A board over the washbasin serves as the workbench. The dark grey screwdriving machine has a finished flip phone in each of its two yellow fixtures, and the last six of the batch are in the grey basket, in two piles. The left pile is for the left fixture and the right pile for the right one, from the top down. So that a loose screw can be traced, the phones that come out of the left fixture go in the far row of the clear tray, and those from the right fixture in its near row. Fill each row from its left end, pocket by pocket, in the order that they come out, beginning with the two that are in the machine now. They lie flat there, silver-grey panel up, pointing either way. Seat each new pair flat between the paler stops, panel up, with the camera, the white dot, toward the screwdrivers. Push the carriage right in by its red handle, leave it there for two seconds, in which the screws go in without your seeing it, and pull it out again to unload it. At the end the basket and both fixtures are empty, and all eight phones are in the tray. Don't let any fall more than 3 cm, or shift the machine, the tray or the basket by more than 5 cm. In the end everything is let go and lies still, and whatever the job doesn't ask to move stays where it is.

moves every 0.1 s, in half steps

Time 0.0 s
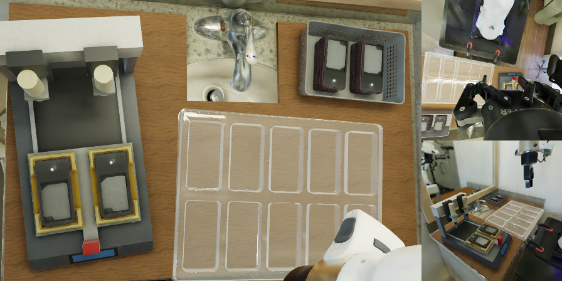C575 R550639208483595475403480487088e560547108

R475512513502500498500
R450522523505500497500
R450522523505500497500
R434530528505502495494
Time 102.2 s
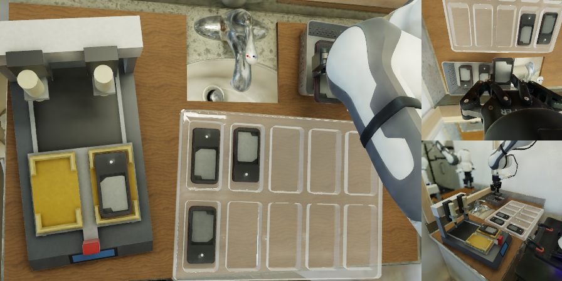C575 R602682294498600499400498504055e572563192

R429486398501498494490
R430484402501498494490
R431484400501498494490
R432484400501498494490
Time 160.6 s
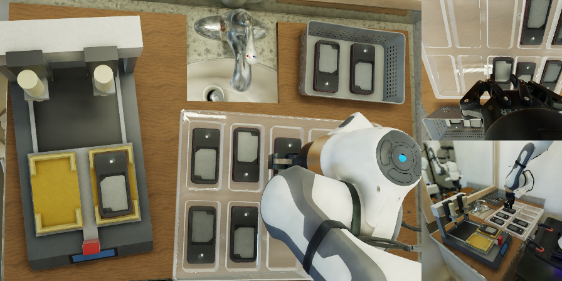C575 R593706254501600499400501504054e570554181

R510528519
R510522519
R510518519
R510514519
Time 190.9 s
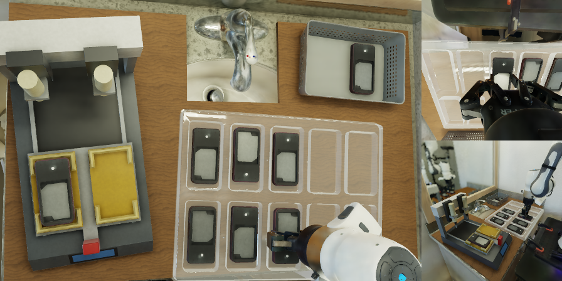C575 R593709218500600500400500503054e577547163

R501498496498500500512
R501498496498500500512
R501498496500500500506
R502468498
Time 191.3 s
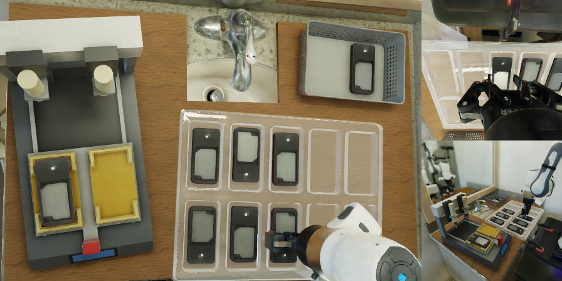C575 R593709218500600500400500504066e576547162

R502440500
R514412520
R527394533
R539410552499496496500
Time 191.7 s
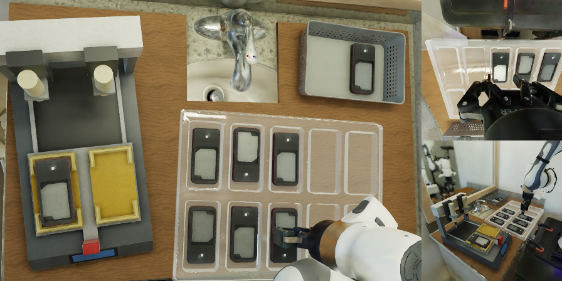C575 R595699222499600500400499505066e566544158

R546432570
R541460573
R541488579
R544506586
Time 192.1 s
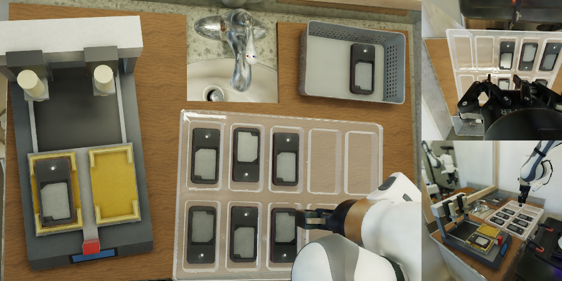C575 R601690232503600500400503502066e564543156

R540518587501502506500
R541524591500504508500
R544528596500504508500
R543526592500504508500
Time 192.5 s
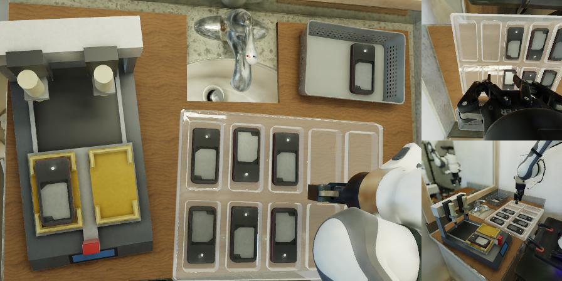C575 R607690243503600500400503503066e574546161

R542528596500502508500
R539528599500502508500
R535526596499502506500
R537528599499502506500
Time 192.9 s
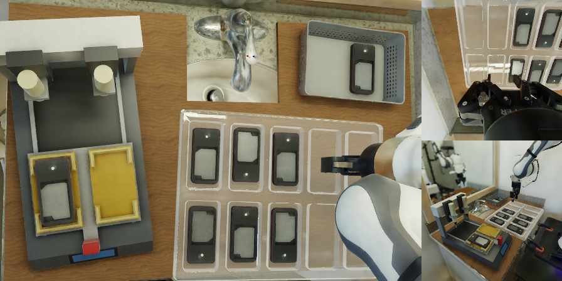C575 R614691254502600500400502503066e583551168

R541528600499502506500
R540528595499502506500
R542530596
R543532598
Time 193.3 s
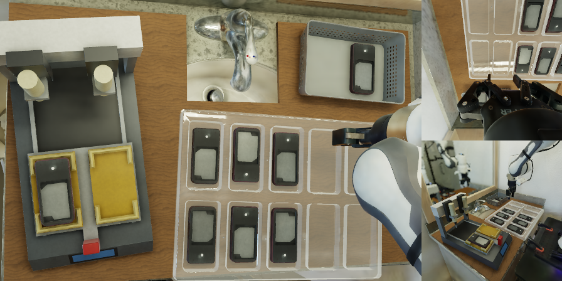C575 R620691266502600500400502503066e589557174

R540532593
R542534596
R545534599
R544534594
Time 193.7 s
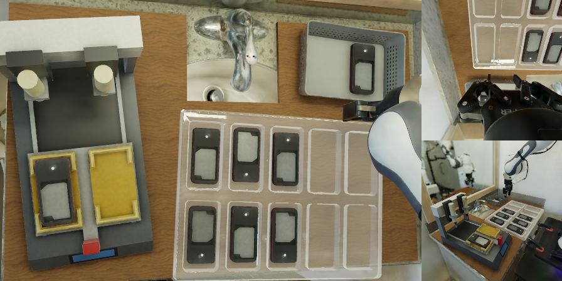C575 R626691278502600500400502504066e594564181

R546536597
R548538597
R545538592
R542538587
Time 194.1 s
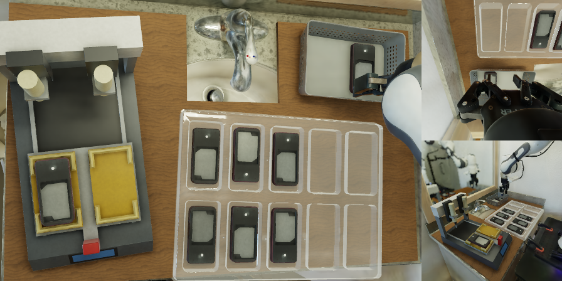C575 R631692290501600500400501505066e597572188

R539538579
R535538570
R532536559
R528536549
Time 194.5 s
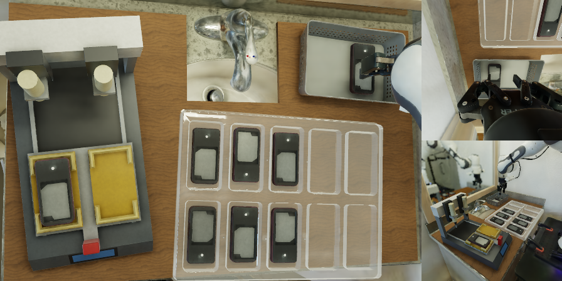C575 R636693299501600500400501506066e599580194

R524534540
R519534533
R518534529
R517532526
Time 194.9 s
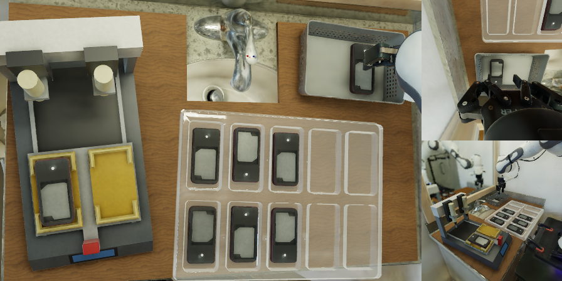C575 R638693303501600500400501506066e599585197

R515532524
R515532524
R512534517
R509534512
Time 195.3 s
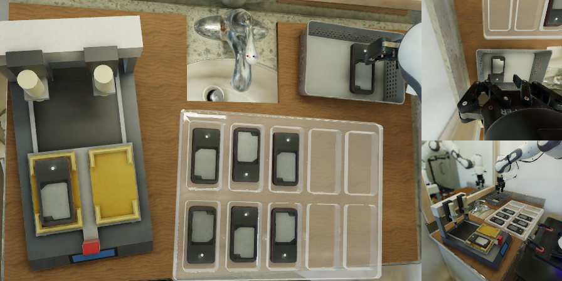C575 R639693306501600500400501506066e599588199

R508534508
R507532504
R506530501
R503528503
